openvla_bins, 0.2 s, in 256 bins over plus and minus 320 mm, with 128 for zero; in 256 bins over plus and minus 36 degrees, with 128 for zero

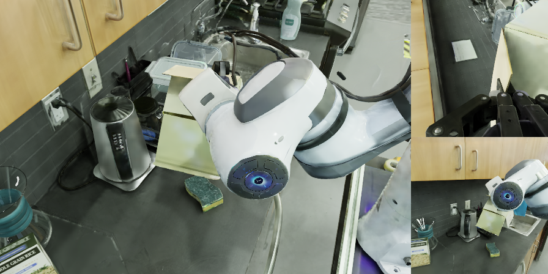R 16 -112 688, -12 -47 88, -8 88 46, 3. Camera 801, 0 -72 -69

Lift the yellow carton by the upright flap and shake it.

122 134 123 90 120 131 1
